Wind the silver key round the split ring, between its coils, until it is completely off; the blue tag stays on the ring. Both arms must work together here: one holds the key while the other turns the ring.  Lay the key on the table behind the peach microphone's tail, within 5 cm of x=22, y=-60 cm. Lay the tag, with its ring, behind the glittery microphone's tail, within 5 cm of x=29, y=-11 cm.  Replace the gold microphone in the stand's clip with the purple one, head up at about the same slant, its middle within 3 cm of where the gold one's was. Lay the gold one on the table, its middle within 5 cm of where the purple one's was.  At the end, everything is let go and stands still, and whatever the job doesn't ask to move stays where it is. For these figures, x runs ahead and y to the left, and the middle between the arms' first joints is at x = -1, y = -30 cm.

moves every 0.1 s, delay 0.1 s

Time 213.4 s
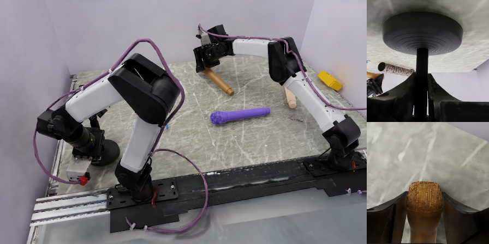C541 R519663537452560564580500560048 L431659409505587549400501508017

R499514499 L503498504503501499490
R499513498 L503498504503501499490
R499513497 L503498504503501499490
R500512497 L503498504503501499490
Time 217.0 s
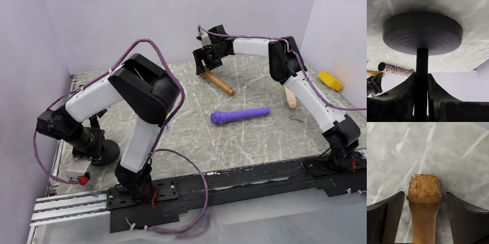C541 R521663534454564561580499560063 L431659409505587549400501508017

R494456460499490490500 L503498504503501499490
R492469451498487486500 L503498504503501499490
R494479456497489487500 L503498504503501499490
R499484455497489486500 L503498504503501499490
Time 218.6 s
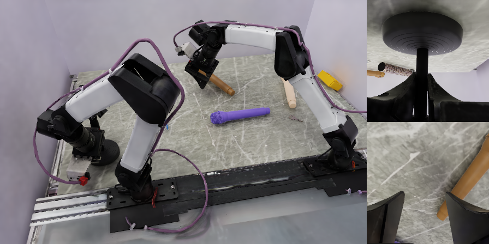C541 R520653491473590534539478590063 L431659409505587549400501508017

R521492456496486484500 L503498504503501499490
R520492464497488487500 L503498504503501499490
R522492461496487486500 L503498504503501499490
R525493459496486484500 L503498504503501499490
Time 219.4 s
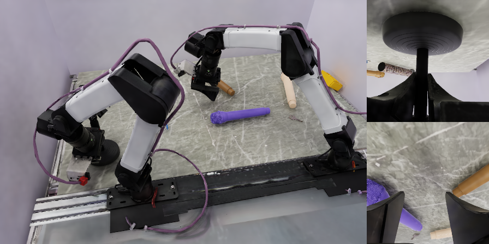C541 R526653472489597523508478597063 L431659409505587549400501508017

R528493466496487486500 L503498504503501499490
R527492469497487487500 L503498504503501499490
R528493470496488486500 L503498504503501499490
R527493472496489487500 L503498504503501499490
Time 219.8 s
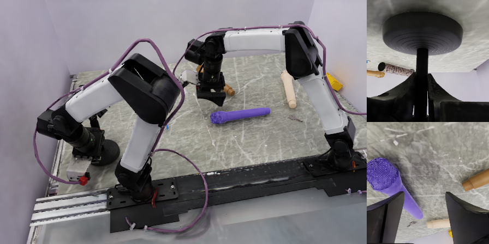C541 R531654463498598519493480598063 L431659409505587549400501508017

R524493475497490488500 L503498504503501499490
R525494478497492489500 L503498504503501499490
R523493481497493490500 L503498504503501499490
R521492483498494492500 L503498504503501499490
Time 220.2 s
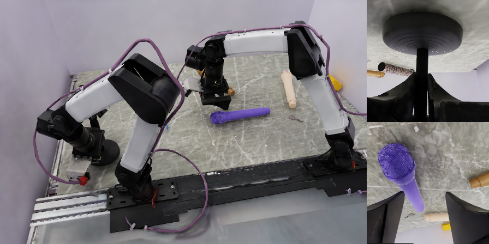C541 R534654458504598518482483597063 L431659409505587549400501508017

R520493485498495493500 L503498504503501499490
R520493485498495493500 L503498504503501499490
R519493485498495493500 L503498504503501499490
R519493485498495493500 L503498504503501499490
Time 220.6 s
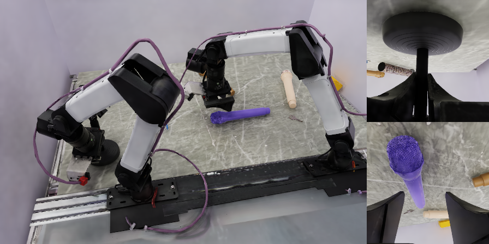C541 R536654455507598517477485596063 L431659409505587549400501508017

R518493486498497493500 L503498504503501499490
R516493488498498494500 L503498504503501499490
R515493491498499495500 L503498504503501499490
R514493492499499496500 L503498504503501499490
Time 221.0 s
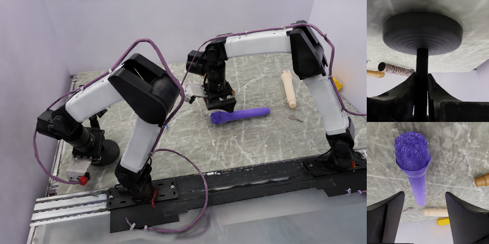C541 R537654454509598517473486595063 L431659409505587549400501508017

R513493492499499496500 L503498504503501499490
R513493492499500496500 L503498504503501499490
R511493493499500497500 L503498504503501499490
R508495495 L503498504503501499490
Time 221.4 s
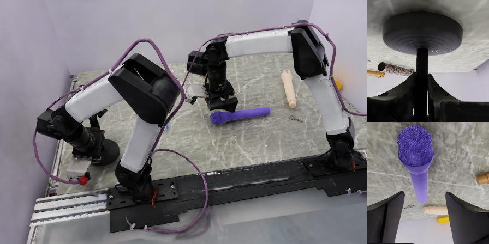C541 R539653453511598516472487595063 L431659409505587549400501508017

R505499497 L503498504503501499490
R503501499 L503498504503501499490
R501502500 L503498504503501499490
L503498504503501499490
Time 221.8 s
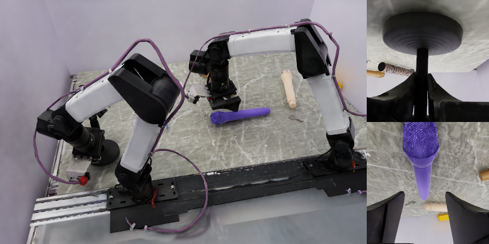C541 R541652452513598516472488595063 L431659409505587549400501508017

L503498504503501499490
L503498504503501499490
L503498504503501499490
L503498504503501499490
L503498504503501499490
L503498504503501499490
L503498504503501499490
L503498504503501499490
R499505500 L503498504503501499490
R498510500 L503498504503501499490
R498519499500502501500 L503498504503501499490
R498526499499502502500 L503498504503501499490
R497523499500502502500 L503498504503501499490
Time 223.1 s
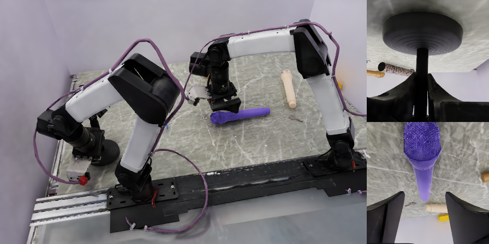C541 R541654451513598516472489595063 L431659409505587549400501508017

R496523501500502502500 L503498504503501499490
R495521503500502503500 L503498504503501499490
R497520502500502502500 L503498504503501499490
R498520502 L503498504503501499490
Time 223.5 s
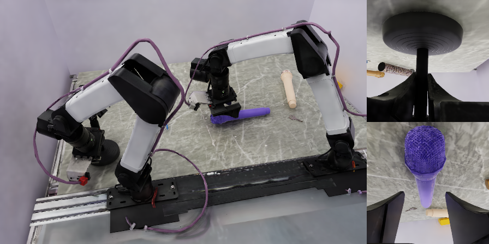C541 R541659451512598516472488595063 L431659409505587549400501508017

R499519503 L503498504503501499490
R499519503 L503498504503501499490
R500520503 L503498504503501499490
R500518503 L503498504503501499490
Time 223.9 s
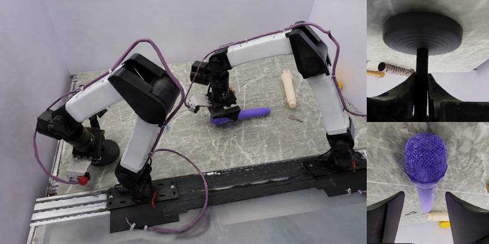C541 R541661451511598516472487595063 L431659409505587549400501508017

R501519503 L503498504503501499490
R502520503498502499500 L503498504503501499490
R502519502498502499500 L503498504503501499490
R503518501498502498500 L503498504503501499490
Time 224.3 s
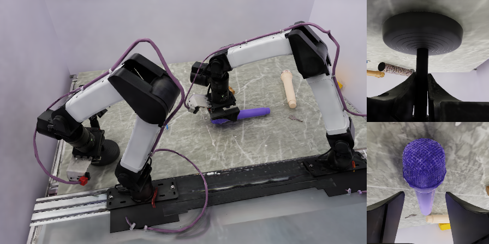C541 R541663452510598517472486595063 L431659409505587549400501508017

R503516501498502498500 L503498504503501499490
R503516501498502498500 L503498504503501499490
R503515501497502498500 L503498504503501499490
R503515501497502498500 L503498504503501499490
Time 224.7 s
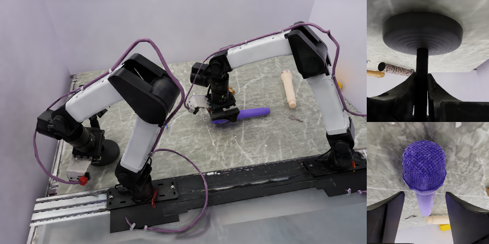C541 R541663452510598517472486595063 L431659409505587549400501508017

R503513501498502498500 L503498504503501499490
R502508500 L503498504503501499490
R500503499 L503498504503501499490
L503498504503501499490
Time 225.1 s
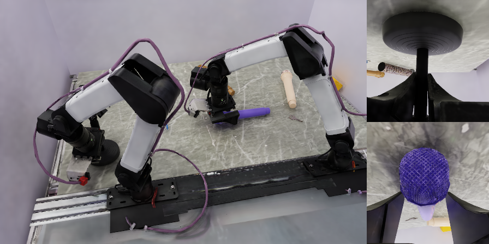C541 R542667452513598516473488596063 L431659409505587549400501508017

L503498504503501499490
L503498504503501499490
L503498504503501499490
L503498504503501499490
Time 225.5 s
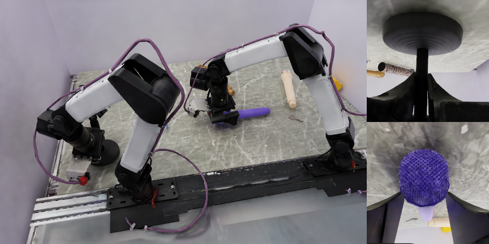C541 R542667452512598516474488596063 L431659409505587549400501508017

R500500500500500500460 L503498504503501499490
R500501500500500500460 L503498504503501499490
R500501500500500500460 L503498504503501499490
R500501500500499500467 L503498504503501499490
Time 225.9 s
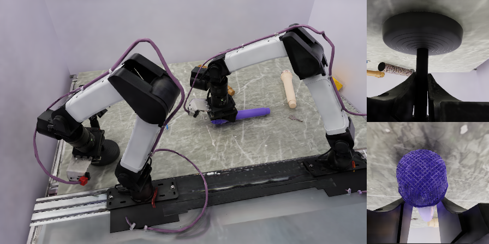C541 R541667452512598516474488596034 L431659409505587549400501508017

R500501500499499500467 L503498504503501499490
R500501499499499500467 L503498504503501499490
R500495500 L503498504503501499490
R500489500 L503498504503501499490
R500473500 L503498504503501499490
R499458500 L503498504503501499490
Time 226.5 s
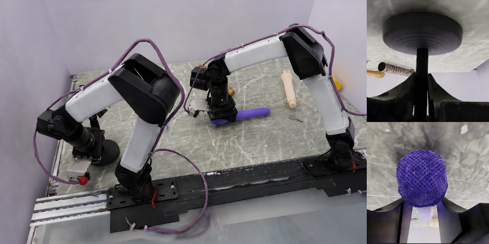C541 R542667452512598515474488596034 L431659409505587549400501508017

R495442501501500502490 L503498504503501499490
R491431502502500505490 L503498504503501499490
R482425499502500510490 L503498504503501499490
R475422496501500515490 L503498504503501499490
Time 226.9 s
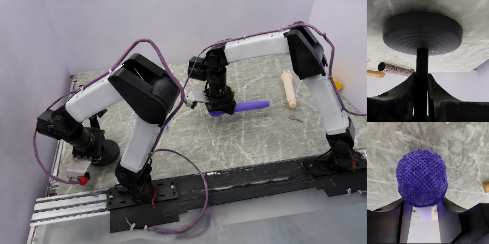C541 R538657453510598515474488596034 L431659409505587549400501508017

R465425493501501521490 L503498504503501499490
R459432491500501524490 L503498504503501499490
R457446488500500525490 L503498504503501499490
R455457485499499525490 L503498504503501499490
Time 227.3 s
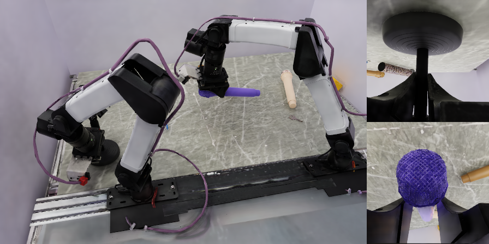C541 R528639454492598516479483596034 L431659409505587549400501508017

R461469485499498521490 L503498504503501499490
R456467488500498523490 L503498504503501499490
R450461490501498527490 L503498504503501499490
R451460492502498526490 L503498504503501499490
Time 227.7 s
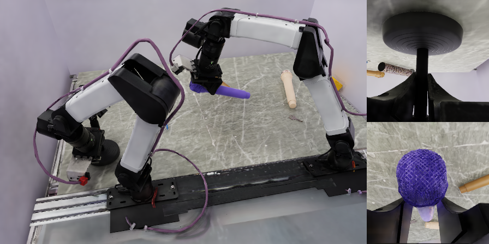C541 R519634451478597513481483597034 L431659409505587549400501508017

R449459490502497527490 L503498504503501499490
R447456488501496529490 L503498504503501499490
R451457489501496527490 L503498504503501499490
R446451487501495530490 L503498504503501499490
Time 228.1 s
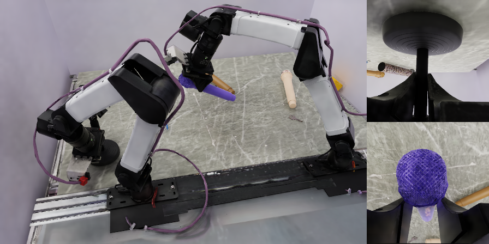C541 R509630449461591511484481597034 L431659409505587549400501508017

R442444485501494534490 L503498504503501499490
R438438481501493537490 L503498504503501499490
R451443483502494531490 L503498504503501499490
R453439481501493532490 L503498504503501499490
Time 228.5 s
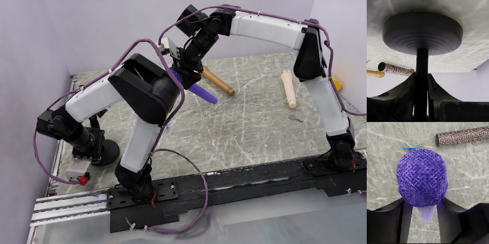C541 R496625447443582508485480597034 L431659409505587549400501508017

R455434478501492533490 L503498504503501499490
R464439482501493529490 L503498504503501499490
R462434478501492531490 L503498504503501499490
R462428474501490533490 L503498504503501499490
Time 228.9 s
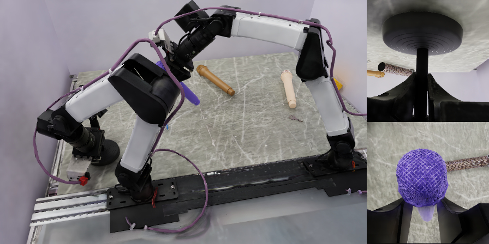C541 R487619443429570504484479596034 L431659409505587549400501508017

R469435477502492529490 L503498504503501499490
R468429473502490532490 L503498504503501499490
R469423470502489534490 L503498504503501499490
R475429475502491530490 L503498504503501499490
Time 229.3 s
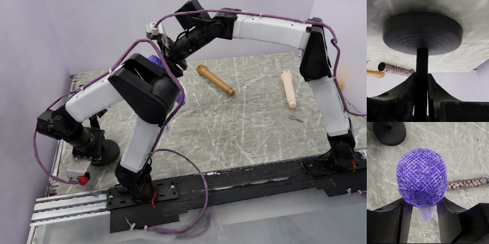C541 R479613439418557498483478596034 L431659409505587549400501508017

R475422471502489532490 L503498504503501499490
R482430477503492527490 L503498504503501499490
R483424471503489530490 L503498504503501499490
R489432476503491525490 L503498504503501499490
